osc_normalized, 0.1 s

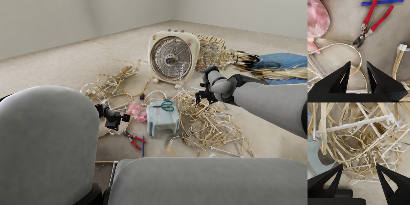R 592 -285 187, 8 0 -100, 3 -100 0, 89. L 453 300 105, -1 -12 -99, -100 4 0, 43. Base. Camera 65 60 733, 70 0 -72, 0 -100 0

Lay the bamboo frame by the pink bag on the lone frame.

[0.000, 0.000, 0.000, 0.000, 0.000, 0.000, -0.98, -0.008, 0.014, -0.010, 0.000, 0.000, 0.000, 0.02, 0.000, 0.000, 0.000]
